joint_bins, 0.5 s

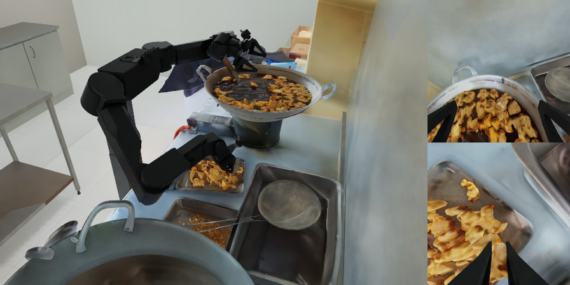R joints -55 29 81 -105 -57 -23 66, 420 -33 104, 29 30 -91, 76 -64 3, 17. L joints 91 -50 -77 130 38 58 -82, 458 202 481, 94 0 -35, -12 -94 -31, 99. Camera 698 -1001 924, -28 78 -56, 94 34 0

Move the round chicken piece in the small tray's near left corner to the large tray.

150 158 106 110 136 107 118 36 128 128 128 128 128 128 128 252
